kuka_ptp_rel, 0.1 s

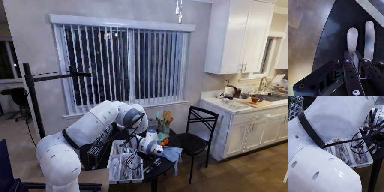R joints 34 61 6 -97 -12 158 17, 470 405 24, -1 0 -100, -54 84 0, 12. Camera 238 -502 926, 18 94 -29, 98 -19 0

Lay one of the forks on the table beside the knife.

PTP_REL {A1 0.03, A2 0.32, A3 -0.03, A4 0.23, A5 0.00, A6 0.09, A7 0.01}
GRIP(0.3)
